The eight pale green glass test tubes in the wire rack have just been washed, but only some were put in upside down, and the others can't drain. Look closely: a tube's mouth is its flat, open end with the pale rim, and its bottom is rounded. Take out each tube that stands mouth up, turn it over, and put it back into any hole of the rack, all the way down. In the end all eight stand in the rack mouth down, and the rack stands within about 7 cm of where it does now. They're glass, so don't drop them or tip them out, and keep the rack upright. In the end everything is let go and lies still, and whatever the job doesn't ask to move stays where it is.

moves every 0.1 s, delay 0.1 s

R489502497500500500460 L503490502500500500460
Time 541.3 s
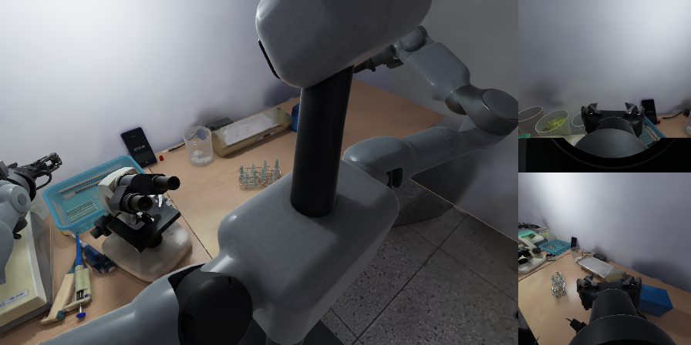C543 R559612495422556527532499595090e644591389 L349617389455529584588498548089e410584242

R477504493500500501460 L506479504500500500460
R464504488501499502460 L513467510500501501460
R457503488501499502461e499492499 L518464514500501501469
R450498487509494501473e498491502 L528463521501501501481
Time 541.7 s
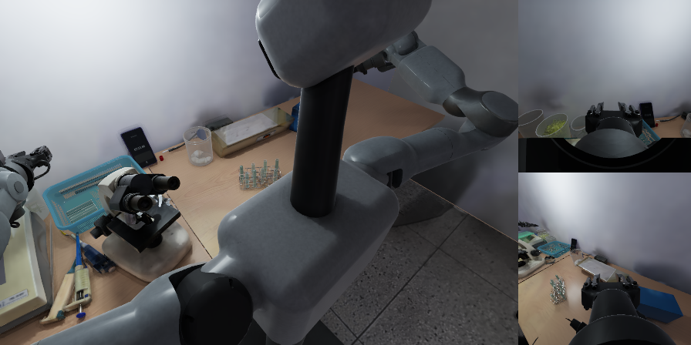C543 R548612493420554528533499594043e644592389 L351609391455530584588498548042e410582243

R449498487517490499485 L536466525500500500492
R455495489523486497500 L546477529498503501500
R462495491528483495500 L550485531497505503500
R468493494530483494500 L552499528494508504500
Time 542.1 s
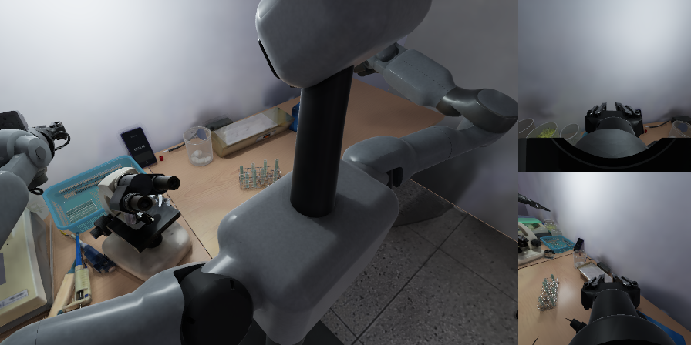C543 R530610489417547530517471594023e643591391 L366597401455530584588499547029e410573250

R470494493529484493500 L555507527491511505500
R472493494529484494500 L554514525490512505500
R473492494530484494500 L555515524490512505500
R476493495531485493500 L554517522490513506500
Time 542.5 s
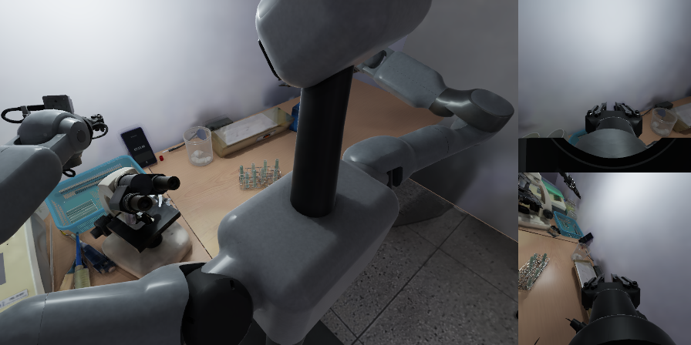C543 R518607487415542530491431572023e642592395 L387600412465538586594511533029e410563259

R476494494531485493500 L555517522490514506500
R477494494530486493500 L554519521490514506500
R477494494530487492500 L554519520491515506500
R478495494530486492500 L554519519491515505500e511475532
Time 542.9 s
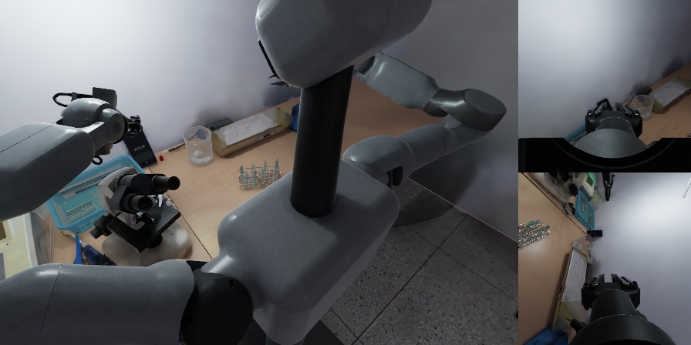C543 R510605486413539531471409530023e640594398 L409607421479547586597522512029e411554271

R479494494531486492500 L554519518492515505500e514474534
R480496495531487492500 L551517519493515506500
R480497493530487492500 L550517519493515506500
R481499494530487491500 L550516519493527522500
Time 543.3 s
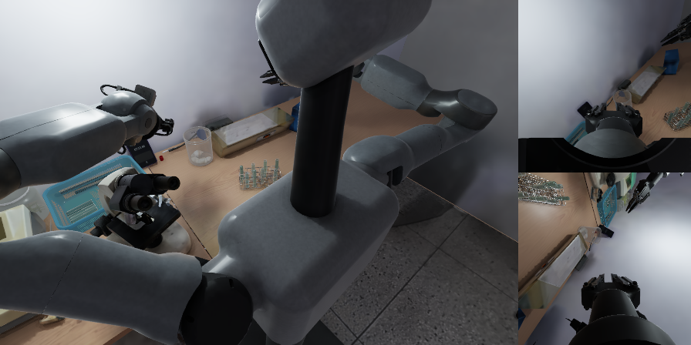C543 R502604484412535531457412479023e638596402 L432615428494556583595530487029e416545285

R481499494530487491500 L548515519494539537500
R481500494530487491500 L540513517497539540500
R482501494530487490500 L533510516500538539500e533475531
R483502494530487489500 L526508513501536538500e531479526
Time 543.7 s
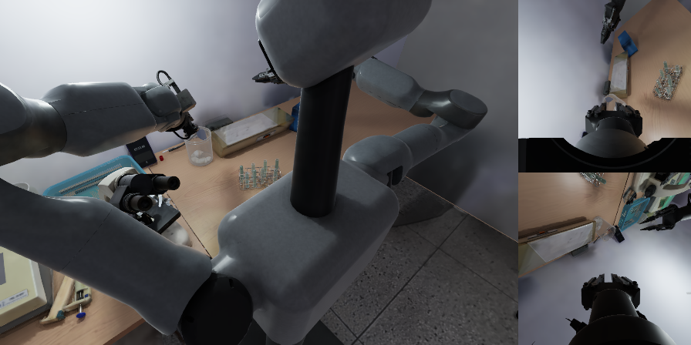C543 R496604483411534531454439435023e636598406 L451621436507561579548567443029e425537300

R483502494530488490500 L519506512502534537500
R483503494530488490500 L509503507503531536500
R483505494530487489500 L500501502504529535500
R483507495529487488500 L497500499505529534500e507495500
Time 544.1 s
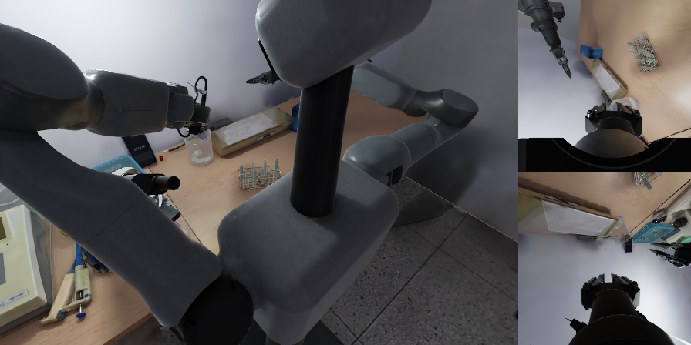C543 R490605482411534531462484409023e633600410 L458622440512564576475576440029e436530308

R484508494528487487500 L499502498505528535500e501499499
R485513490527485486500 L501502499505528534500
R485518487526483485500 L502502498504529534500
R488526483523481484500 L500502498504529534500e504498500
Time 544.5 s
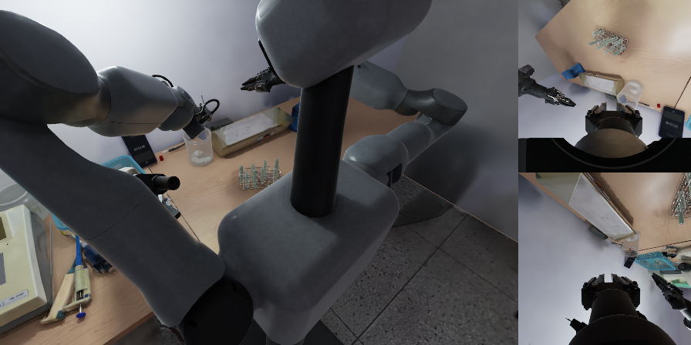C543 R485610479413539529483531406023e629601415 L458622441511563577419551470029e440528308

R490529479521480483500 L499502499504529535500e496502499
R494537471512481482500 L501502499504529533500
R496543463503482481500 L501501499505529533500
R503543457494484480500 L499500500505528535500e504498501
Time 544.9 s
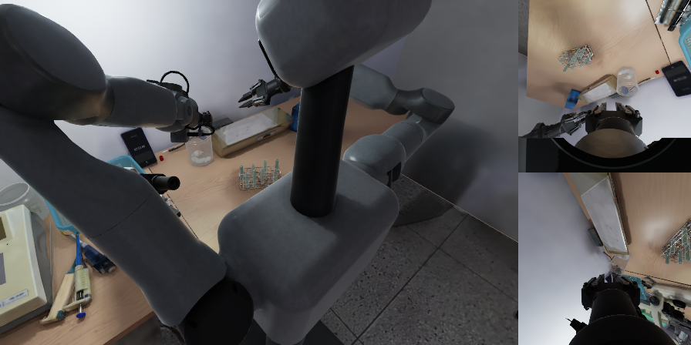C543 R483625469419557516520552417023e624603420 L458622440512564576401502515029e442526308

R508541453487487480500 L499501499505528535500e499501500
R513533455486488481500 L501500500503516518500
R517529455487488481500 L499501500500503503500
R516518462488490484500 Le481510496
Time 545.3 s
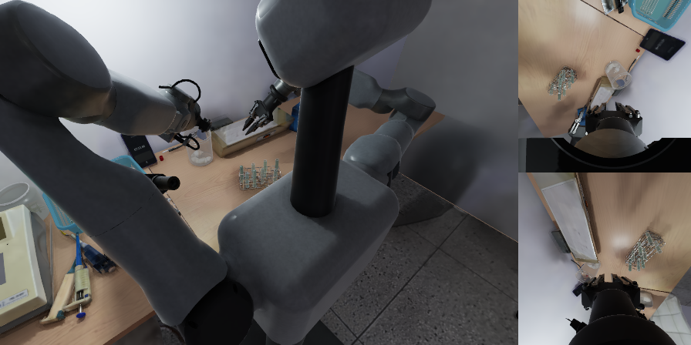C543 R489642450440579490549527417023e616606427 L458623440511564576416466542029e443526308

R515512466489491486500 Le476513495
R511506476491493489500
R506502481493494491500 L502499501
R502499491496496495500 Le487507497
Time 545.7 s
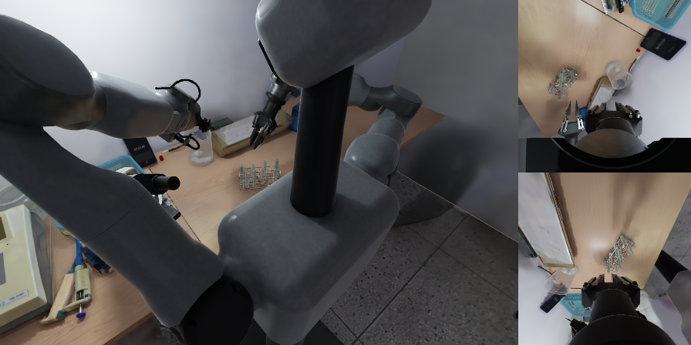C543 R496647437459586470562503421023e609606432 L458623440511565575416466542029e438529307

R501496500 Le486508497
R500497502
hold
hold
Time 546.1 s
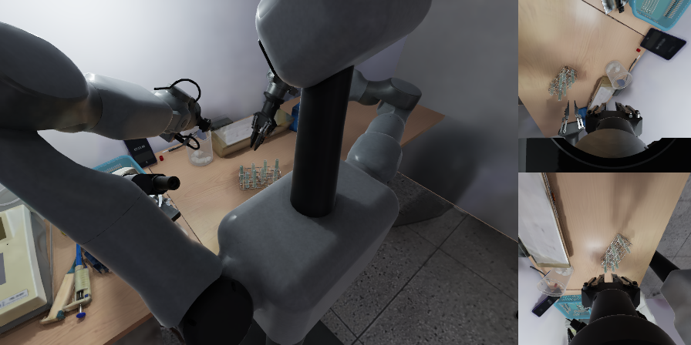C543 R496647436462587468564500423023e608601433 L458623440512565575416466542029e437530307

hold
hold
hold
hold
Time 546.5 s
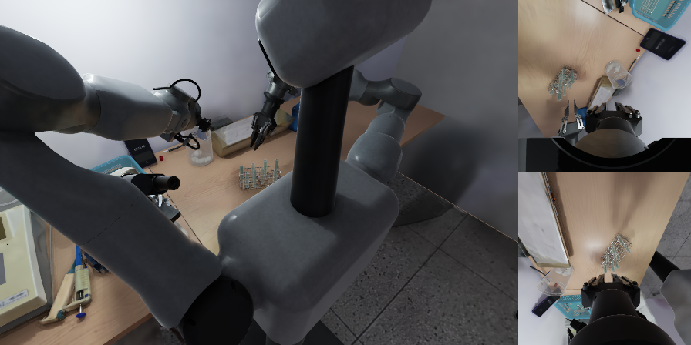C543 R496647436462587468564500423023e608601433 L458623440511565576416466542029e436530307

hold
R499509497
R498518495
R500526494500501499500
R501529495
R502529497e507496496
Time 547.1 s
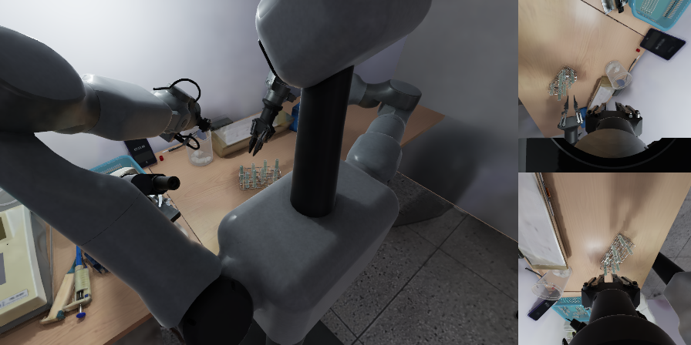C543 R495653434461587469563500423023e608602433 L458623440511565576416466542029e436530307

R502528498e506495496
R503522501
R502519501
R502516500
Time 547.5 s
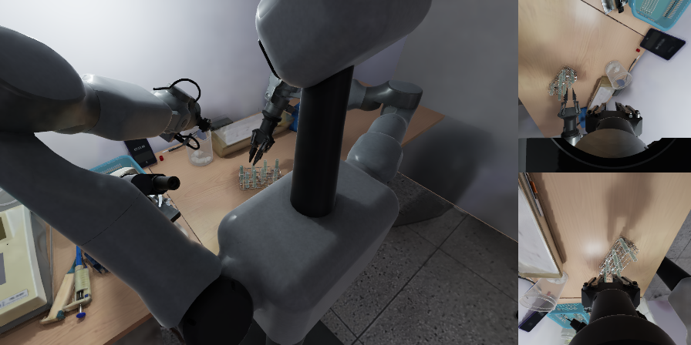C543 R495663434462587468563500423023e610601432 L458623440511565576416466542029e436530307

R502513499
R502507500500500500478
R502504500500500500478
R501502501500501500487
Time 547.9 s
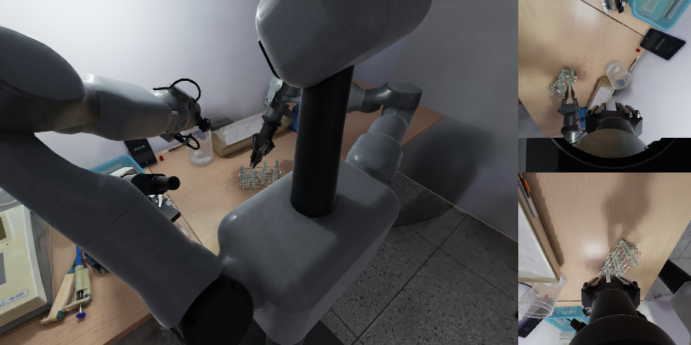C543 R495667433462587468564500423012e610602432 L458623440511565576416466542029e436530307

R501502501500501500491
R501502501500500500491
R501502500500500500491
R501502500
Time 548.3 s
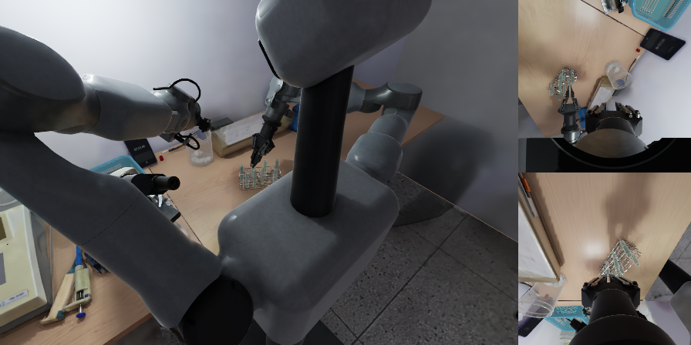C543 R495667433461587468564500423010e610602432 L458623440511565576416466542029e436530307

R501502500
R501502500
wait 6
R501497500
R501492500
R501485500
R499480501 Le487509497
